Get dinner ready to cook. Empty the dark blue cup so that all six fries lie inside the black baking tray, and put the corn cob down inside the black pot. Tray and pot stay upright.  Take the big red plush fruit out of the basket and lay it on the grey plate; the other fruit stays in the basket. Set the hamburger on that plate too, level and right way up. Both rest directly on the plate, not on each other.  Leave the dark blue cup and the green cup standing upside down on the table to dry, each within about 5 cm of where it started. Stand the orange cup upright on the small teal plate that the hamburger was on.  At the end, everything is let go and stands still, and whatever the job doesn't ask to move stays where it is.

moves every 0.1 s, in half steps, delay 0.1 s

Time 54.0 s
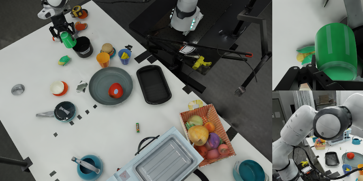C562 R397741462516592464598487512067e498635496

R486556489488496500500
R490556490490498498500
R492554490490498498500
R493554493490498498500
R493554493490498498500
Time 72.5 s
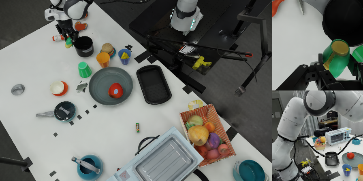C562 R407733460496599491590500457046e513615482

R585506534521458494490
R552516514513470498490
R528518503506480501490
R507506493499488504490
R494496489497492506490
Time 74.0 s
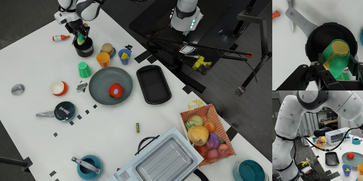C562 R418736465500600501597500475046e518609482

hold
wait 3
R492518497
R489534496
R488558498
R487580502
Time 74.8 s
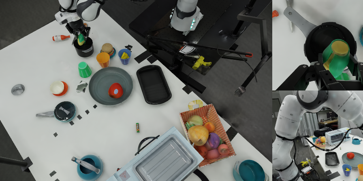C562 R419737464500600500597500475046e518610482

R487590504
R487590504
R486574501
R484556499
R486538499
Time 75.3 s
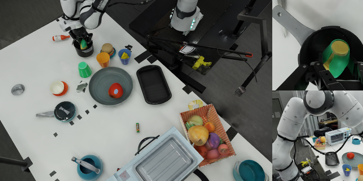C562 R419750465500600501597500475046e514615480

R488528500
R488520500
R488516500
R488514500
R488514500
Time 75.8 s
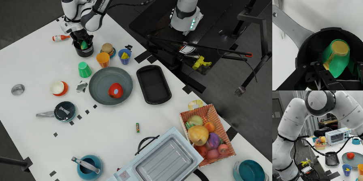C562 R420753465500600501597500475046e513617480

R488514500498500500514
R488512500498500500512
R488510500500500500512
R490506498500500500506
R494502497
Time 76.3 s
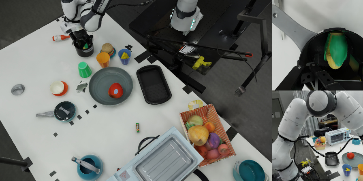C562 R418754465500600500597500475058e512618480

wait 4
R504498501
R504498501
R504498501
R504498501
R504498501
R504498501
hold
hold
hold
R502480500
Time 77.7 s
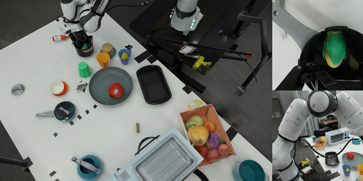C562 R418755465500600500597500475058e511618480

R500464500
R523430498500490500500
R543402498502480500500
R598410496502454500500
R647430494504434501500
R676458494504426501528
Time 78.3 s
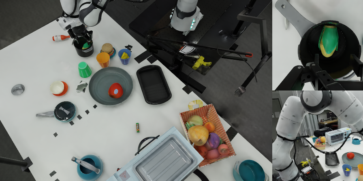C562 R425742462501600499600499491058e518610482

R680476494504424503528
R655494500503434505525
R628506503501444506517
R586512508501462506508
R553516510501476506500
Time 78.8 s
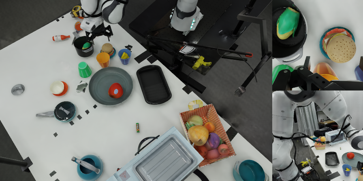C562 R450742460503600499596497529086e530599486

R525510509503486507500
R511504508502490509500
R503498505502492509500
R503496505501494506500
R503496505501494506500
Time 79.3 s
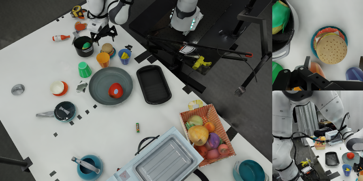C562 R453744461503600499595498532086e532598486

R503496505501494506500
R504496503501496504500
R506496503
R502496500
hold
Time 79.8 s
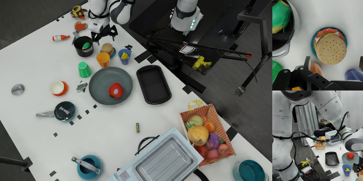C562 R454743461500600500594500535086e533597487

hold
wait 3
R494518497
R489532496
R489556496
R489576496
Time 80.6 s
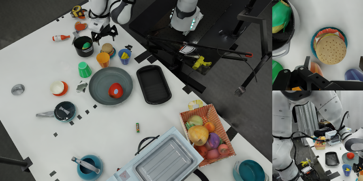C562 R454744461500600500594500535086e532597486

R489584496
R489582496
R485566495
R481550492
R485532495
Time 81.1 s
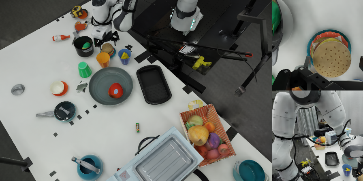C562 R455756461500600501593500536086e526602483

R492520497
R492514499
R492510497
R492510499
R492510497
R492510497496504499460
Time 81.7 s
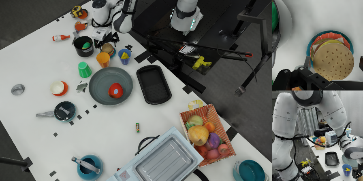C562 R455757461500600501593500536086e525604483

R492510497496504499460
R492510499498502500460
R494510499498500500460
R496510499500498498460
R498510500500498498460
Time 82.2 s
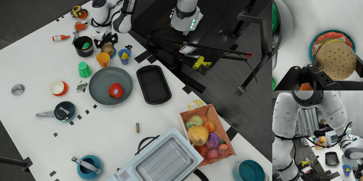C562 R454757461499600500594501534064e524604483

R498510500500498498460
R498510500500498498460
R498510500
R498510500
R498510500
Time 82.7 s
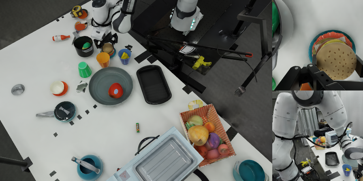C562 R454757461499600500594501535064e525603483

R498510500
R498510500
R498510500
R498510500
R498510500
R498510500
R498510500
R498510500
R498510500
R498486500
R498460500
R498414498
R501368494
R503326484
R509300475
R515312442
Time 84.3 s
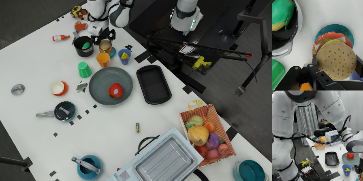C562 R451740457500600498593501536064e532598486

R519336410506498501490
R521408376506496501490
R517472353506496499490
R511534350508496499490
R503574352509496498490
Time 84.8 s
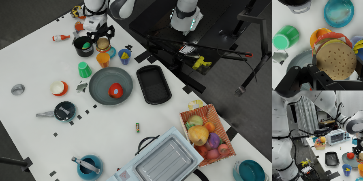C562 R454721437499600496592502538064e542593486

R492604366510498500490
R484620377508498501490
R478622407508500503490
R478616431508500503490
R477594459505500505490
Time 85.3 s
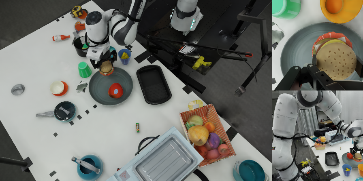C562 R456741413502600497591499541064e530604472

R478572476505500505490
R482544489505502505490
R485524493505502505490
R487510494505502505490
R489504496505500507490
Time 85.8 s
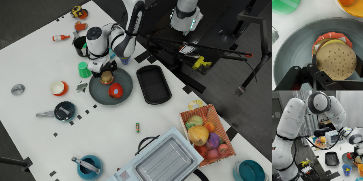C562 R455756409503600498591498541064e523614466

R491500496505500507490
R492498499505500505490
R494498499505500505490
R494498499505500505490
R494498499505500505522
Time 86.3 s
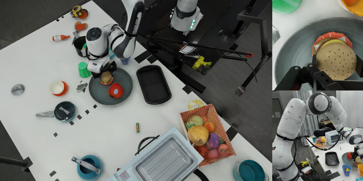C562 R454756409502600498591499541064e523614466

R494498499505500505522
R496498499505500505522
R496498499504500503515
R496498501502502502506
R495498503
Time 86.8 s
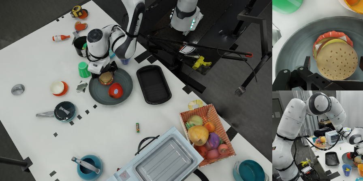C562 R454756408500600500591500541086e523615465

R497498506
R499498504
hold
hold
hold
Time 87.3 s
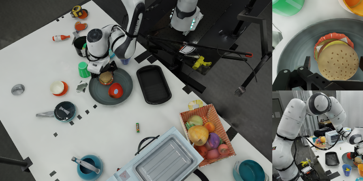C562 R453755409500600500592500540086e524614465

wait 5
R502484502
R502468502
R518442511513500504500
R538418525528502511500
R568420541548504517500
R591430549559506523500
R603450558565508524500
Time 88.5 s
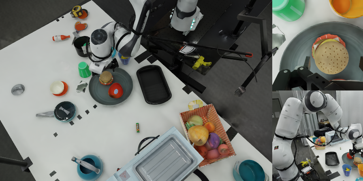C562 R456747411493599515592501540086e531610463

R602466563568508527500
R593478570570508527500
R584484572570510527500
R576494573569508525500
R566506571567508524500
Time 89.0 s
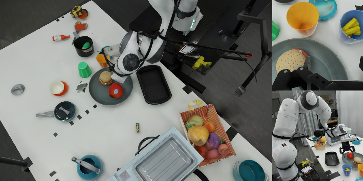C562 R476740421479581555593500536086e545608455

R545522563557506521500
R529532554548506517500
R507532540532504512500
R495528528521504508500
R489512516511502504500
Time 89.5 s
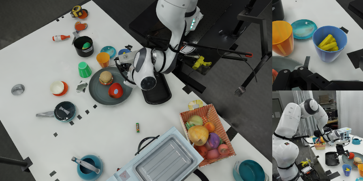C562 R486745432473558577594501533086e550616445

R491500506508502501500
R493494503
R496492499
R498494502
R500494502
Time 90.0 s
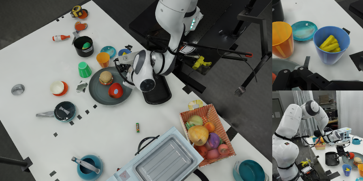C562 R485747433473556578595501532086e549618443

hold
hold
hold
hold
hold
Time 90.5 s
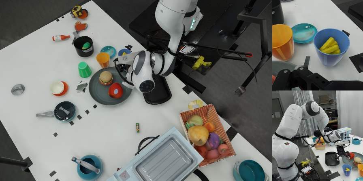C562 R484746433473554580595501532086e549619443

hold
hold
hold
hold
hold
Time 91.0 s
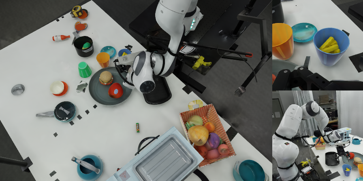C562 R485746433473554580595500532086e549620442

R496510513
R491518527
R485532546
R481546562
R480550565
R482550566
R487538550
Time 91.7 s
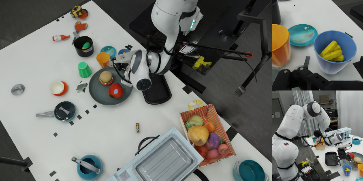C562 R481752442474553581595498532086e546621442

R491528537495500503500
R496516522495500503500
R500510512493500505500
R501508508493500505500
R501506508493500505500
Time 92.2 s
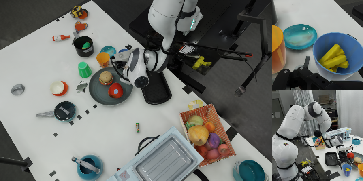C562 R480755445474553581595498532086e544622442

R501504508495500505500
R501504508495500505500
R501502508495500503460
R503498507498500502460
R504494503498500502460
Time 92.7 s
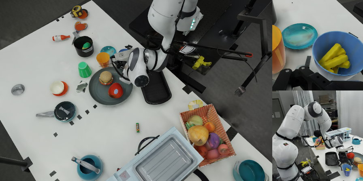C562 R480756447474554580595499532073e544622443

R502492498500500502460
R503494496500500500460
R502496498500500500460
R500498500500500500460
hold
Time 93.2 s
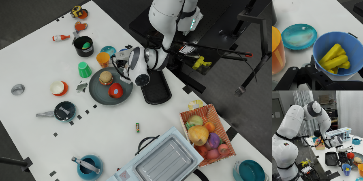C562 R480756446473555579595500532069e545620443

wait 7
R500484498
R503468496
R519438475492502497490
R535410454485506493490
R564410418472510489490
R591420391460514483490
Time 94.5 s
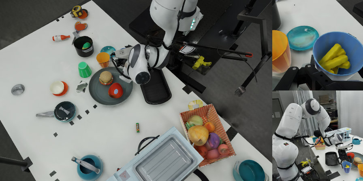C562 R481749442473559576595503531069e547616446

R609444373453516479490
R614464368451516479490
R612488366449516480490
R608502365448516482490
R606512367448518484490
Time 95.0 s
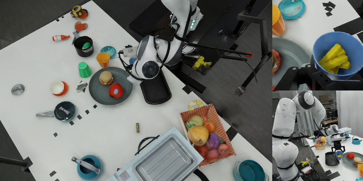C562 R501740413486583554598502522069e552605455

R604516366448518486490
R594514377452518487490
R586512388455518490490
R570510407463516491490
R559508423469514492490
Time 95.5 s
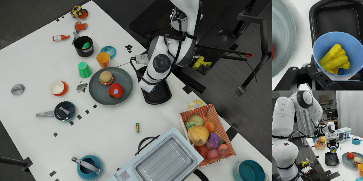C562 R517742390494596526599502513069e555603457

R544506447477512492490
R533504463483510493490
R520502479491506494490
R514500488495506495490
R511500494497504495490
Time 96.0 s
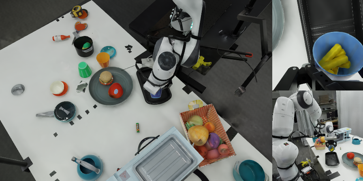C562 R522743382496598517600502509069e555603457

R509500496497504495490
R511500496497504495490
R511500498497504493490
R509500498499504496490
hold
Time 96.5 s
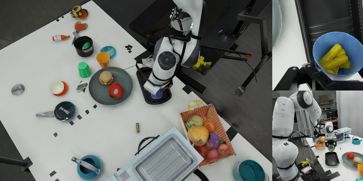C562 R523743382498599516600501508069e555602457

hold
hold
hold
hold
R500504500490498498490
R498508500482498499490
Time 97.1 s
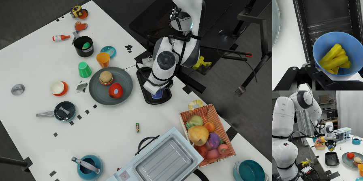C562 R523743381499599515600500507069e554602458

R498514502468498498490
R499516508458498496490
R500514512450498495490
R501512518448496497490
R498508520454496498490
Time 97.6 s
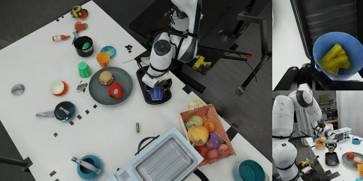C562 R523747380502599487600499505069e551601462

R498506520461496501490
R497502514467496502490
R499502508469496501490
R499506504470496499490
R498510500468496498490
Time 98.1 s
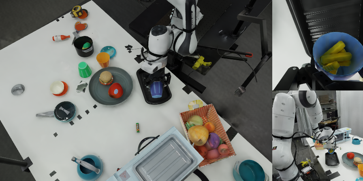C562 R523746383502593464600500506069e539601470

R498510500460496497490
R501508496454496496490
R505502493447496492490
R506496489443498492490
R509488483439498491490
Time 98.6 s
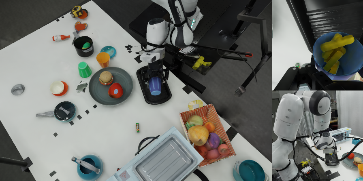C562 R522746387502581442600502506069e516613483

R510484479437498490490
R512480478439498491490
R510480479441498491490
R505486483452500493490
R504494487464500495490
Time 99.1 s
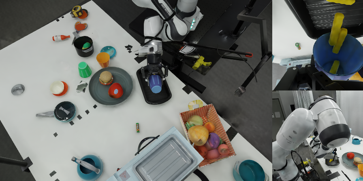C562 R522741386506557418600500507069e497636502

R505502485476500498490
R505506485486498499490
R503508484492498501490
R501510486
R500510488
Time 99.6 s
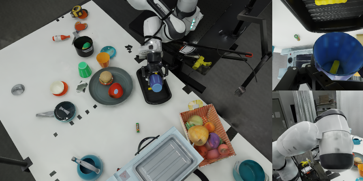C562 R523740386506550413600499506069e493648510

R499512492
R501514494
R503510494
R503506494
hold
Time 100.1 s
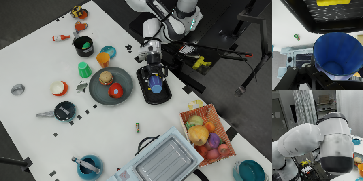C562 R523742384506548413600499507069e492650509

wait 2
R499498504
R499498504
R499498504
R499498504
R499498504
R499498504
R499498504
R499498504
R499498504
R499498504
R501500504
R501500504
